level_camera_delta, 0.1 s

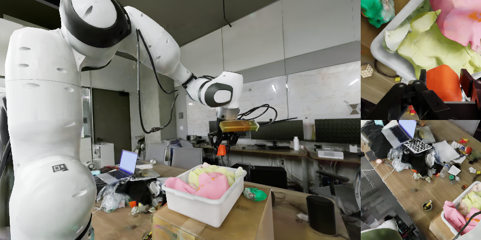R 179 145 676, -8 94 34, -98 -2 -18, 48. Camera 616, 0 -1 100, 100 6 0

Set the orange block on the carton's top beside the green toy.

R531497472505495501460
